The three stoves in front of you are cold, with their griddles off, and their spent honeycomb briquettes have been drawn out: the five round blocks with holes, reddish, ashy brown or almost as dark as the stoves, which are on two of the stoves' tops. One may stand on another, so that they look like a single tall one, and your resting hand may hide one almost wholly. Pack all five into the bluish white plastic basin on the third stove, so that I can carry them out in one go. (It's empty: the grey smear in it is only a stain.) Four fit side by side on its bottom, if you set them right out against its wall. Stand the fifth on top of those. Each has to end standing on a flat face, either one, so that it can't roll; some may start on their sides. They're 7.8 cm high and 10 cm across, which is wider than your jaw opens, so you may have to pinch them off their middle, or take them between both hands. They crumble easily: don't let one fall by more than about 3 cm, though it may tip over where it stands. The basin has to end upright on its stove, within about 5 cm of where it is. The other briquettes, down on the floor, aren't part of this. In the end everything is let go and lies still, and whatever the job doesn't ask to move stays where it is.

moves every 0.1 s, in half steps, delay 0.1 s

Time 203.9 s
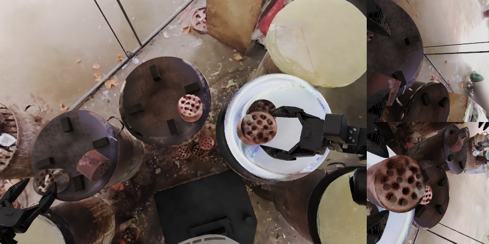C578 R544660274427564525531499595092e603635178 L363664239508559581600500491093e419653141

R527568470495510496490
R513552477494506498490e477504462
R506526487e484506483
R502512494
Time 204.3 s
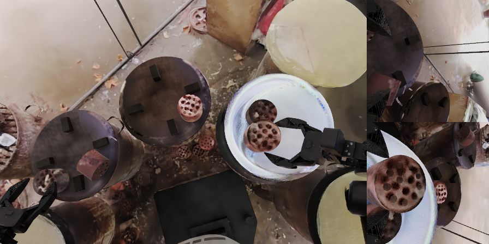C578 R547670270429566526535500594092e600635169 L363664239508559581600500491093e419653141

R502504499
R502504499
R501504498
R501504498
R502504499
R502504499
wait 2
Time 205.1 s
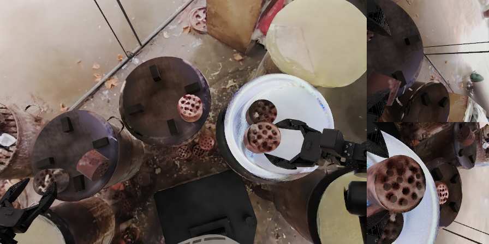C578 R548671270429566526536501593092e599636168 L363664239508559581600500491093e419653141

hold
R498522499
R498542499
R501562498
R502570499
R503574497
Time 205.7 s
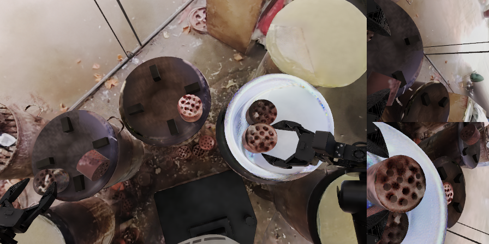C578 R548682270429566527535500594092e597636167 L363664239508559581600500491093e419653141

R501574496
R501556498
R500538500
R499526502
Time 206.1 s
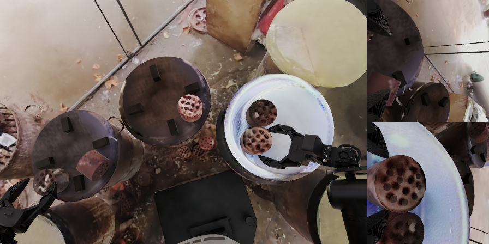C578 R548694269429566526535501593092e596637167 L363664239508559581600500491093e419653141

R499520502
R498512499
R499506498
R497502497
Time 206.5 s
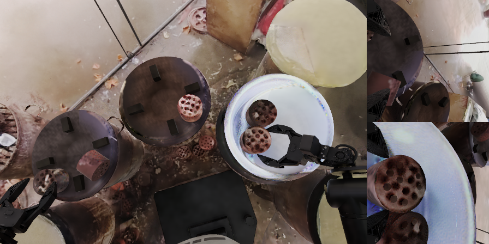C578 R549696270430566527536500593092e595638167 L363664239508559581600500491093e419653141

R497502497
R497502497
R497502497
R497502497
hold
R499502498500500500514 L513516499495510503500
L523532498489518503500
L543560494480532505500
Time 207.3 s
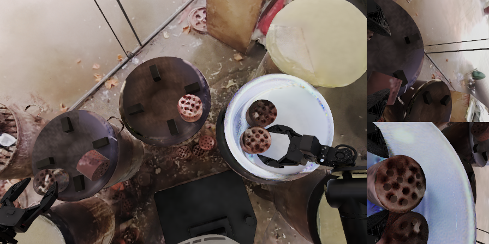C578 R548696270430566527536500593093e595638167 L365667239512561578599501484093e417652140

L557578491475544507500
R501502496 L556582487476542506500
R503504497 L549574487477538506500
R507504496 L536554489484528504500e465476484
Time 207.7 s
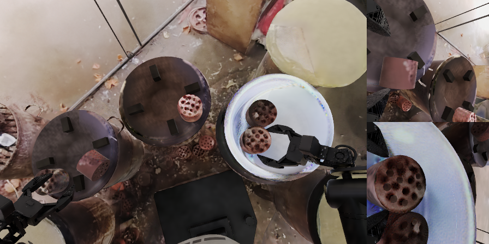C578 R548696270430566527536500593093e595638167 L375681237529574561590501456093e411648135

R510506494 L527538493489520503500e472480488
R517484492 L512520493493510502500
R521462491 L505508497
R528442496
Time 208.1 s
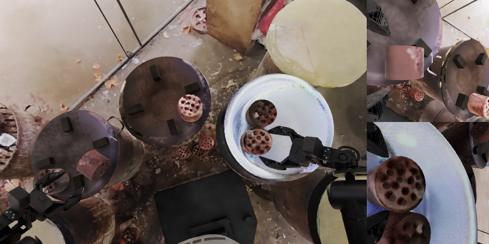C578 R551693268429565526535501594093e596637166 L379686237533577555586500449093e408645134

R530432498
R503436518504490495500
R474444534506482493500
R436446557510472494492 Le491492493
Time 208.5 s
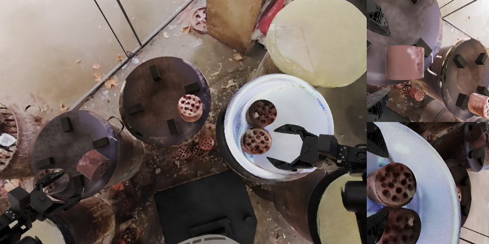C578 R551681269429567522529500596093e601635172 L379686237533577555586500448093e407645133

R410450568510464493492 Le491492493
R400444574511460491493
R402442574510462488500
R400452574508466486500
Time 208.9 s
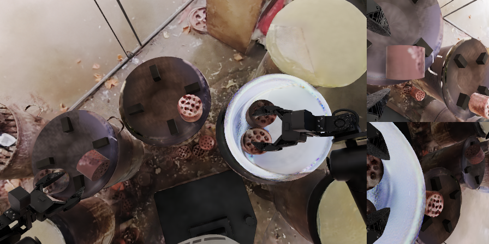C578 R531671282429570506502494600085e605634199 L379686236533577555586500448093e407644133

R396460574507468483500e473478677
R394488572504476478500e442484669
R391506575503484474500
R404542568501490467507
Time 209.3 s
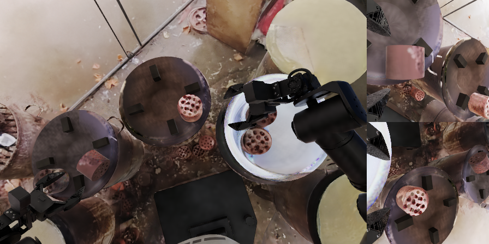C578 R510671295441581495484495599085e597631231 L379686237533577555586500448093e407644133

R414566567500496465507
R446580551499502466506
R472580542500506469500
R492562529501506475500
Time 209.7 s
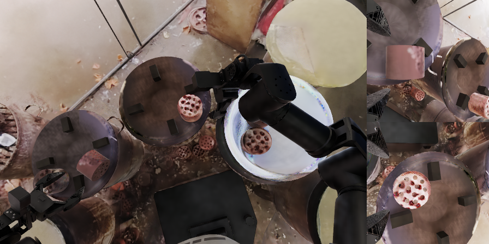C578 R498687306463593494484500599092e579630248 L379686237533577555586500448093e407644133

R498540520501502484500
R504516516502502492500
R502502509
R502496509
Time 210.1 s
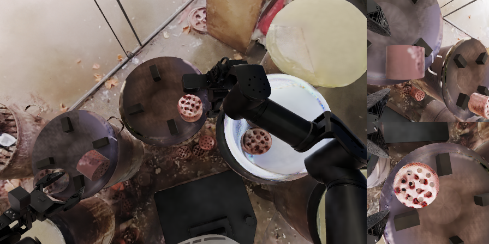C578 R498693307470595494484501599092e574630251 L379686237533577555586500448093e407644133

R500496506
R500496506
R500496506
R500496506
R501496504
R501498504
hold
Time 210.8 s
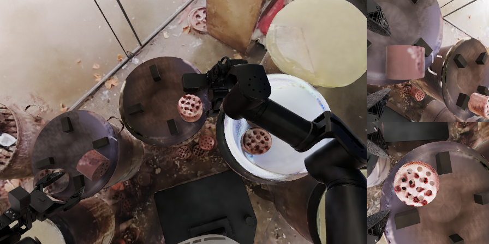C578 R498692308470595495485500599092e573630251 L379686237533577555586500448093e407644133

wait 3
R490522497
R481542495
R477562487
R476570489
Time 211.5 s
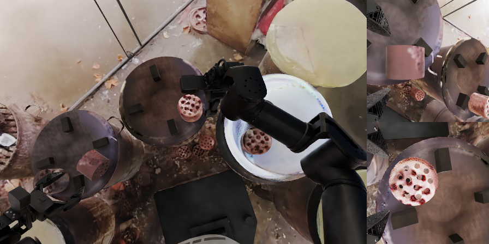C578 R495699309469595496485499599092e571632250 L379686237533577555586500448093e407644133

R482558489
R486542490
R487520494
R486506492
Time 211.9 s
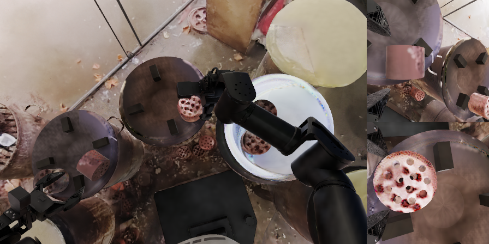C578 R491707308470595496485500599092e566635249 L379686237533577555586500448093e407644133

R485498494
R485496496
R487498496
R488498499
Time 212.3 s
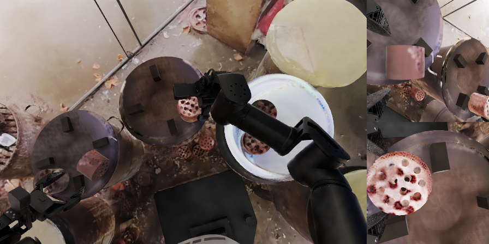C578 R489707306470595495485500599092e565635250 L379686237533577555586500448093e407644133

R494498500500500500460
R498498501500500500460
R498498501500500500460
R498498499500500500460
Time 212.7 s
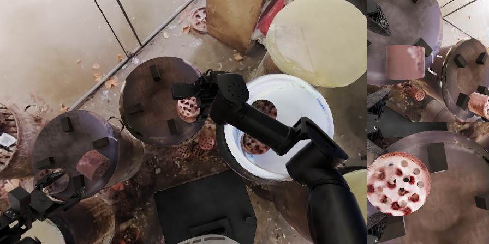C578 R488707306470595495485501599092e564635250 L379686237533577555586500448093e407644133

R498498499500500500460
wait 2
R498494499
R498490499
R500482500
R502478501
R501480502
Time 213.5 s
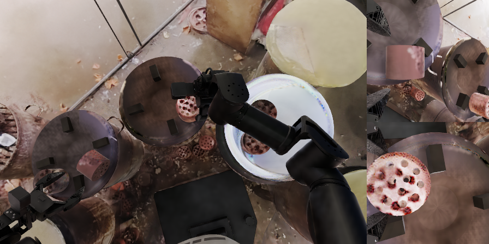C578 R488704306470595495485501599092e564634250 L379686237533577555586500448093e407644133

R501482502
R502490501
R502496501
hold
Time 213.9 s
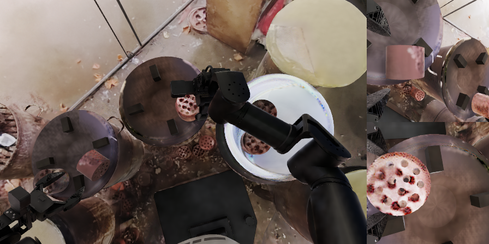C578 R488701306470595495485500599092e565633251 L379686237533577555586500448093e407644133

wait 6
R502474499 L507514512
R505450497501498502490 L516530525
R513410489506492510490 L523544536
R527384477504488516490 L526550539
